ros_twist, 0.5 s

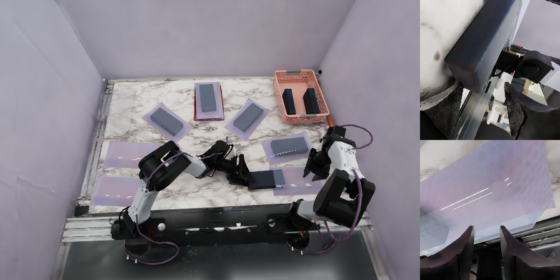R 172 -395 60, 8 -4 -100, -47 -88 0, 33. L 169 -140 40, -16 -91 -37, 2 -38 93, 52. Camera -148 45 959, 49 -3 -87, -4 -100 1

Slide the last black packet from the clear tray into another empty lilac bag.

right_twist: {linear: {x: 0.001, y: 0.000, z: 0.000}, angular: {x: 0.00, y: 0.00, z: 0.00}}
right_gripper: {position: 0.032}
left_twist: {linear: {x: -0.002, y: -0.118, z: 0.000}, angular: {x: -0.18, y: -0.11, z: 0.37}}
left_gripper: {position: 0.052}
